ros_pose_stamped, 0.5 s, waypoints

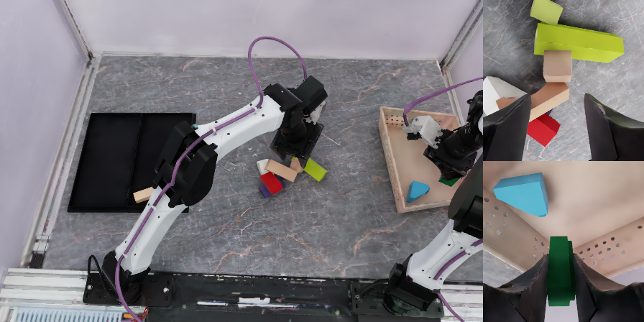R 291 -444 100, 10 14 -99, 88 -47 3, 23. L 330 -82 73, 15 -28 -95, -47 -86 18, 51. Camera -184 24 955, 50 3 -87, 4 -100 -1
right_pose: {position: {x: 0.2913, y: -0.4437, z: 0.0997}, orientation: {x: -0.852, y: -0.516, z: -0.080, w: 0.032}}
right_gripper: {position: 0.0227}
left_pose: {position: {x: 0.3304, y: -0.0820, z: 0.0733}, orientation: {x: 0.959, y: -0.232, z: 0.109, w: 0.122}}
left_gripper: {position: 0.0509}

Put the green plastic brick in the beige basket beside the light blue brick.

right_pose: {position: {x: 0.2845, y: -0.4557, z: 0.0562}, orientation: {x: -0.846, y: -0.525, z: -0.078, w: 0.041}}
right_gripper: {position: 0.0000}
left_pose: {position: {x: 0.3420, y: -0.0862, z: 0.0799}, orientation: {x: 0.958, y: -0.221, z: 0.138, w: 0.122}}
left_gripper: {position: 0.0516}
